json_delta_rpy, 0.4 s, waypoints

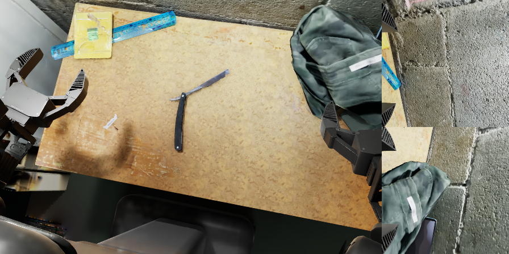R 375 -333 225, 80 21 -56, 26 -97 1, 94. L 370 207 220, 94 -23 -25, -25 -97 -5, 94. Camera 187 -159 855, 14 15 -98, 20 -97 -13

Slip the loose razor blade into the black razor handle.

{"left": {"position": {"x": 5.4, "y": -76.7, "z": -3.4}, "rotation": {"roll": 12.7, "pitch": -2.6, "yaw": -22.7}}}
